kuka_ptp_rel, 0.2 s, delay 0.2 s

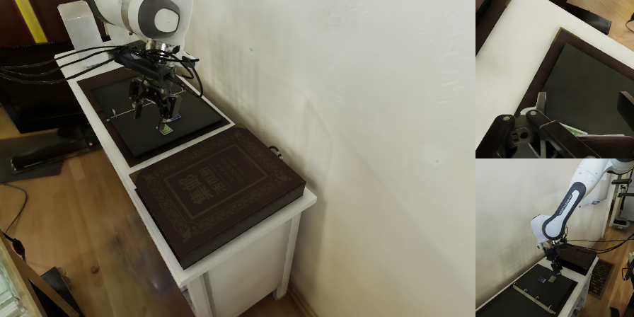R joints -12 47 17 -107 -12 126 -5, 483 59 72, -45 2 -89, -28 95 17, 76. Camera 182 -589 570, 50 52 -69, 70 -72 -3

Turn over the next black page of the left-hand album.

PTP_REL {A1 0.23, A2 0.91, A3 -0.45, A4 0.41, A5 -0.02, A6 0.58, A7 -0.19}
GRIP(75.7)
